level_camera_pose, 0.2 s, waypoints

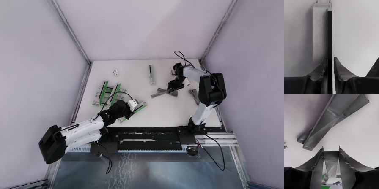R 204 781 478, -8 100 3, 35 5 -94, 25. L -86 777 296, 64 61 47, 58 2 -82, 7. Camera 852, -3 87 49, 100 3 0
R551695370492600503535505406025 L478694324564561547558502418007

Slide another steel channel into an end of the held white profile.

R545698370489599503552508415000 L483696324572554542551499414000
